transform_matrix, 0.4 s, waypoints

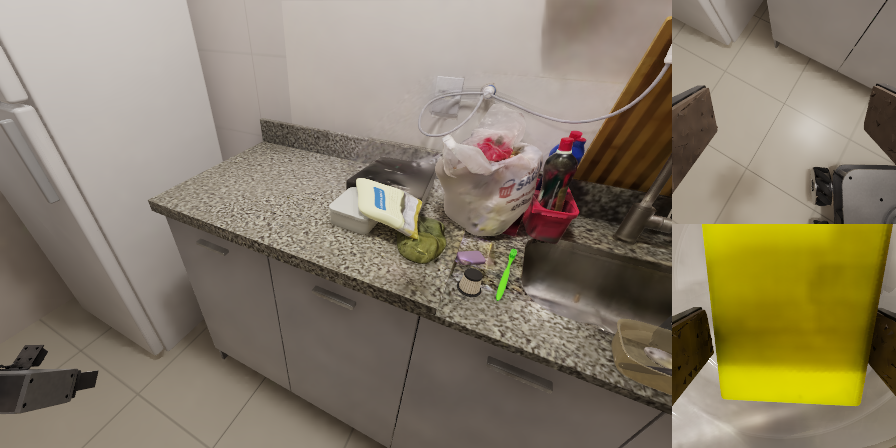R 455 -733 32, 11 -9 -99, -75 -66 -2, 78. L 366 459 196, 56 4 -83, 3 -100 -3, 78. Base. Camera 81 -1 716, 82 0 -58, 0 -100 -1
right matrix: 0.655 -0.747 0.113 0.455 -0.742 -0.664 -0.093 -0.733 0.144 -0.023 -0.989 0.032; gripper: 0.078
left matrix: 0.827 0.029 0.561 0.366 0.006 -0.999 0.042 0.459 0.562 -0.031 -0.827 0.196; gripper: 0.078
base: 0.000 0.000 0.000

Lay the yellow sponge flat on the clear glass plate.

right matrix: 0.652 -0.749 0.118 0.456 -0.744 -0.662 -0.093 -0.733 0.147 -0.027 -0.989 0.035
left matrix: 0.827 0.028 0.561 0.367 0.006 -0.999 0.042 0.459 0.562 -0.031 -0.827 0.196
base: 0.000 0.000 -0.001
